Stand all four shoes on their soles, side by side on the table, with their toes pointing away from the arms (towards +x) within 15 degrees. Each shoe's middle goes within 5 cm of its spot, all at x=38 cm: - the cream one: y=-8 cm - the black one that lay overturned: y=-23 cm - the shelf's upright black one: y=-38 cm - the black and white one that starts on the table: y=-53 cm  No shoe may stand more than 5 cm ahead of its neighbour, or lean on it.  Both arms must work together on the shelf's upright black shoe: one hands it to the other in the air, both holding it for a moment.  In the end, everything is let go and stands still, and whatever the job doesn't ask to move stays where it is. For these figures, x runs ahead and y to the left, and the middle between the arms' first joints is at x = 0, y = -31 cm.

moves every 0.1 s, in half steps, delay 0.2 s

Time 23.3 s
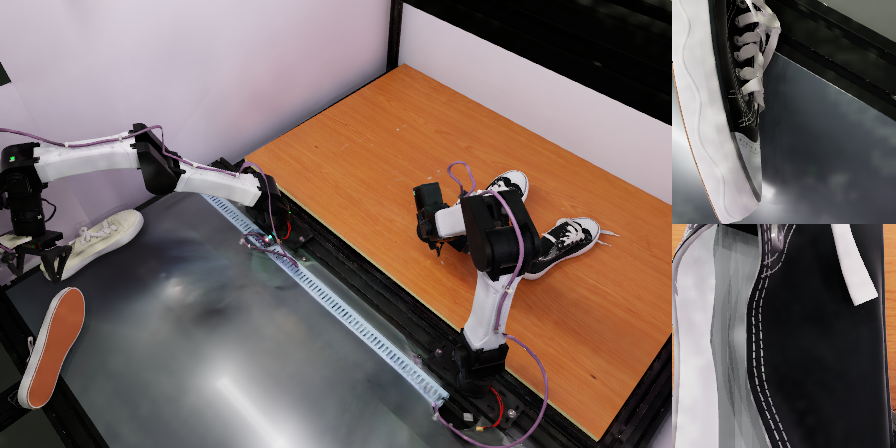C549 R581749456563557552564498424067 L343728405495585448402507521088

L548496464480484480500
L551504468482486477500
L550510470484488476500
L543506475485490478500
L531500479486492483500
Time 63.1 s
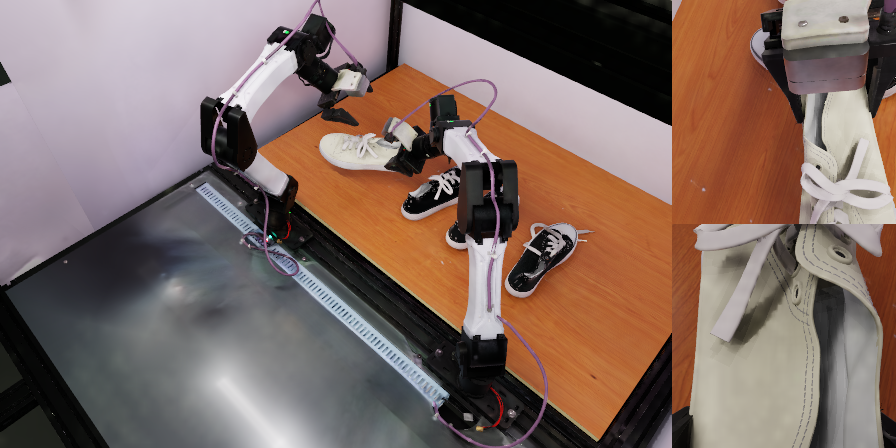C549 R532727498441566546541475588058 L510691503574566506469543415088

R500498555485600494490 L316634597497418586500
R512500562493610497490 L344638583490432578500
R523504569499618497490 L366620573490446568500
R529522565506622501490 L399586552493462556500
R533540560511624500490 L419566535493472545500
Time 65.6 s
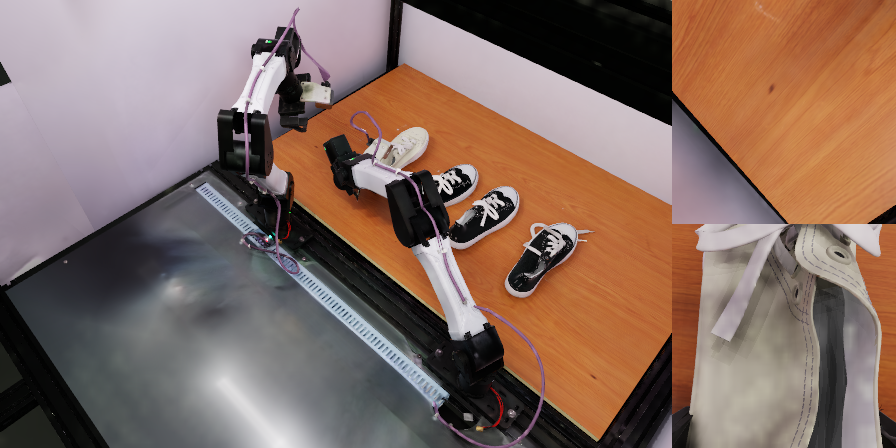C549 R532750507555550567578499437058 L479712520525590535495537407088

R507488499502504494490
R505494498
hold
hold
hold
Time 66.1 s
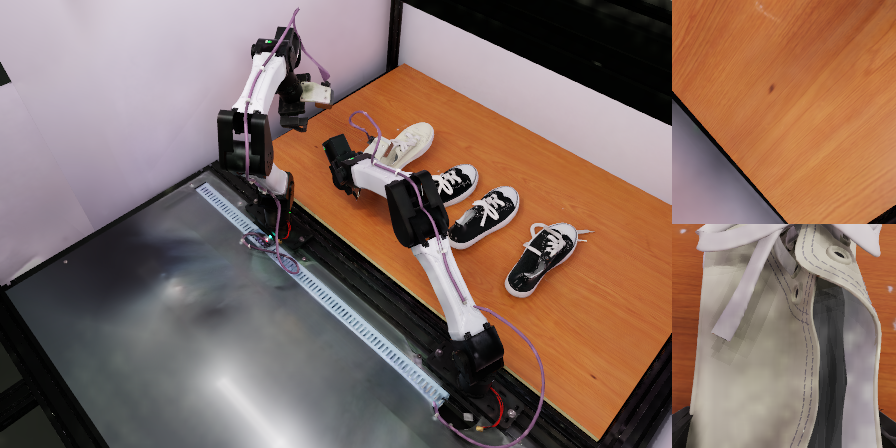C549 R533747507559545566575498434058 L479712520525590535496537407088

hold
R501504498
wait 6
R500512500497498503490
R498522499493498506490
R498540499492498508490
R498558499489498510490
R496566500491498511490
R496570500489498510490
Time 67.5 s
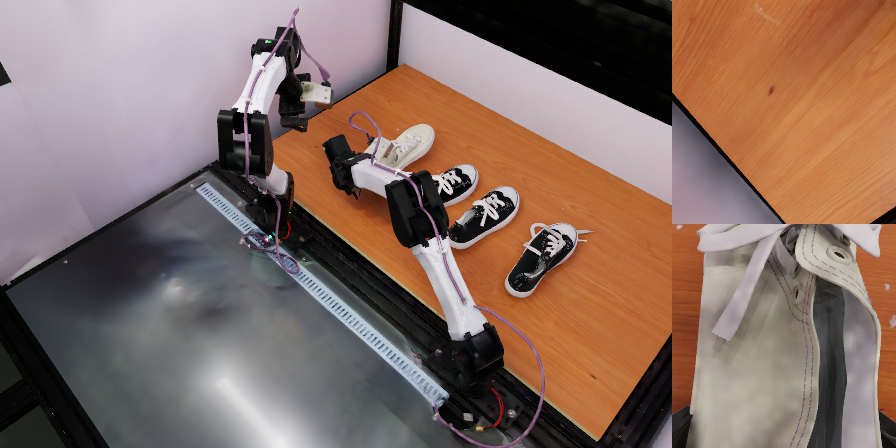C549 R533748507559546566575497434058 L479712520526590535496537407088

R494558499492498509490
R495544502494498508490
R496528505499500508490
R496524505499498506490
R496522505499498506531
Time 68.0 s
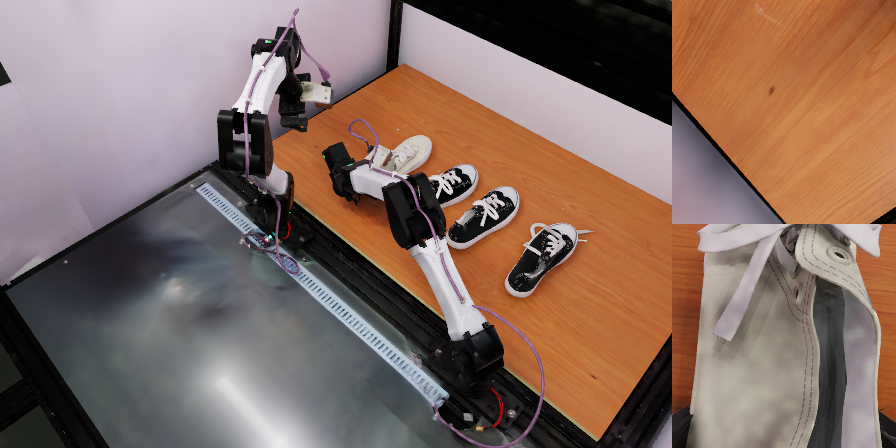C549 R533756506558550564576495435058 L479712520526590535496537407088

R497520503499498506531
R492510499498498506529
R490504489494498504500
R480472476494498504500
R472440464494500504500
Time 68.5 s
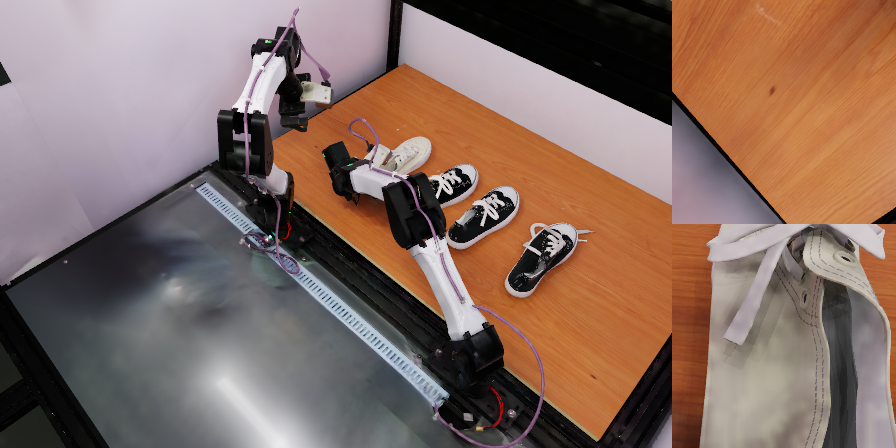C549 R533755507558549565575498434088 L479712520526590535496537407088

R458402451494498504500
R448366445497498507500
R458368447499498508500
R475394452498500506500
R497446462493502501500
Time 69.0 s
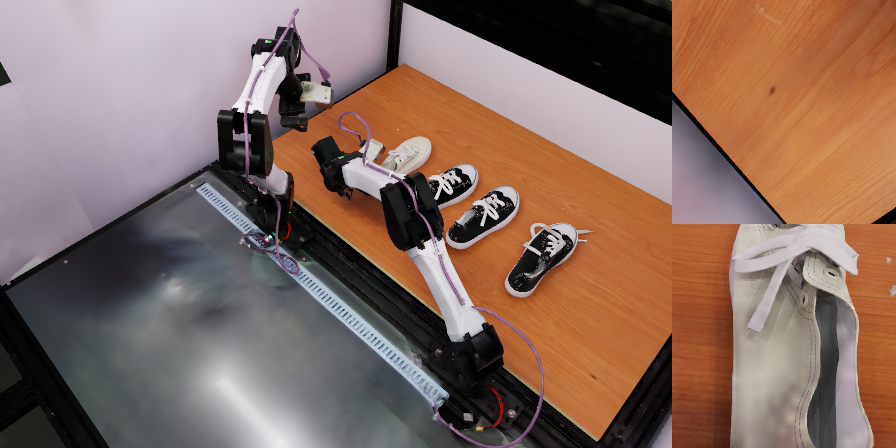C549 R524740501557549566576499435088 L479712520526590535496537407088

R506488472487502499500
R511510481487500499500
R508510486489500500500
R505510489490500502500
R505510489490500502500
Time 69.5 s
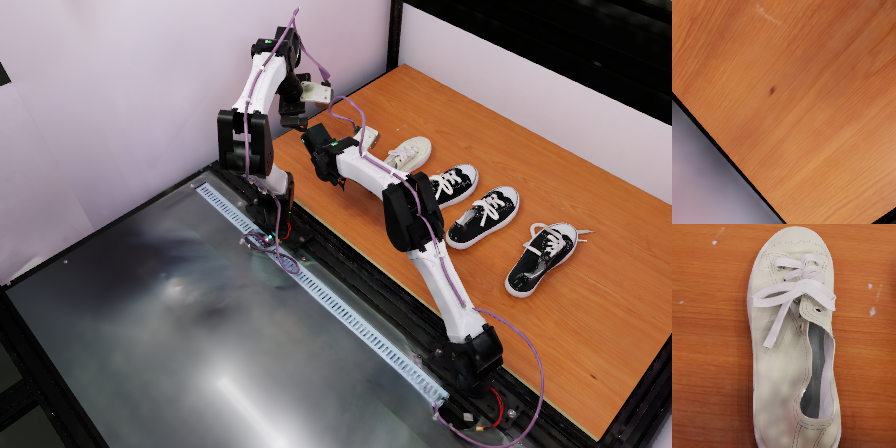C549 R523732497557549566576500435088 L479712520526590535496537407088

R503508493492500503500
R502504496494498504500
R497502501
R497502503
hold
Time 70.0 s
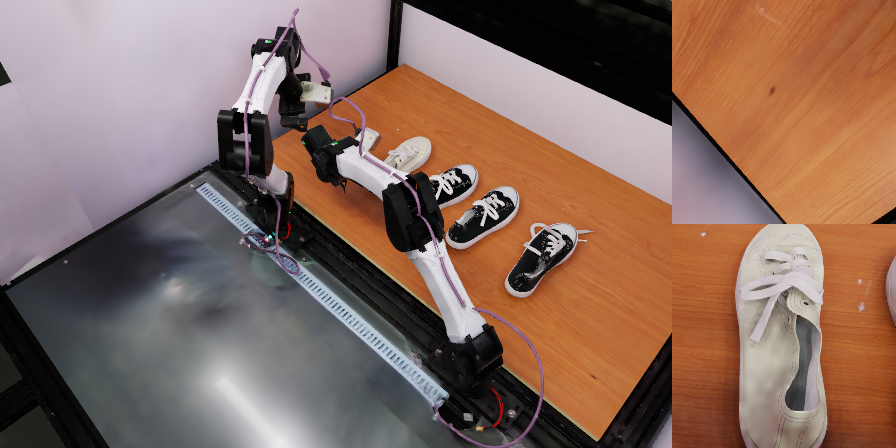C549 R524733496558551564575496435088 L479712520526590535496537407088

hold
hold
hold
R499496502
R497496501
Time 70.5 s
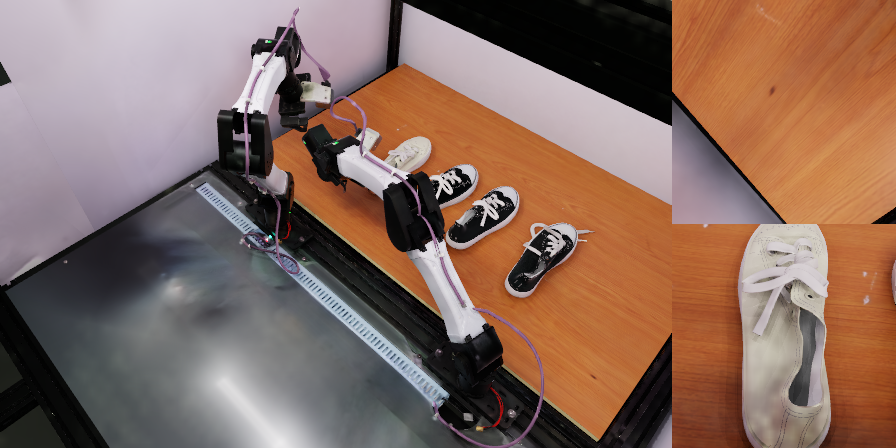C549 R523734496556553564576497435088 L479712520526590535496537407088

R498496499
hold
hold
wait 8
R500504500
R500504500
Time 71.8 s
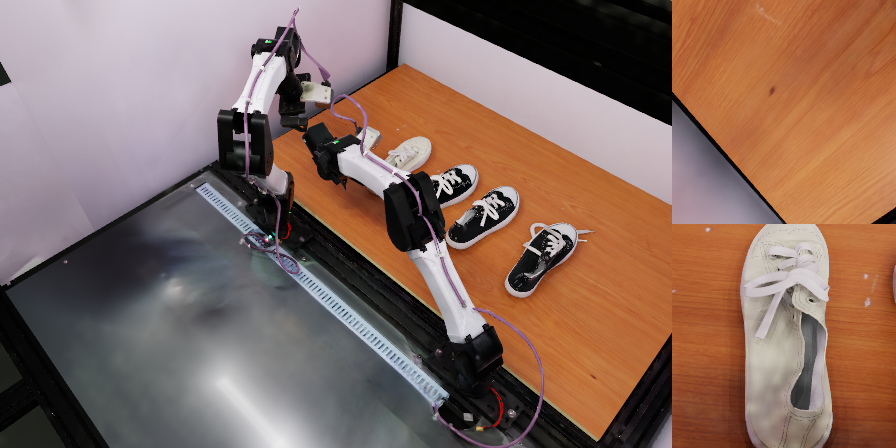C549 R523733496556552564576498435088 L479712520526590535496537407088

R503504499
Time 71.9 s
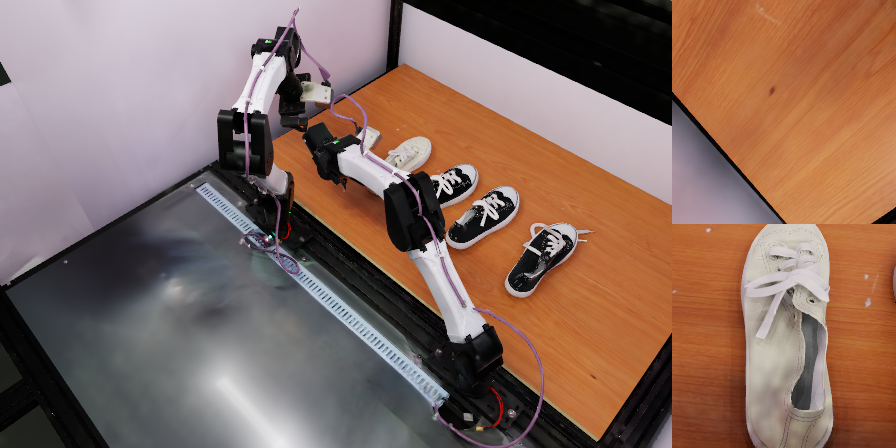C549 R523733496556552564576498435088 L479712520526590535496537407088

done
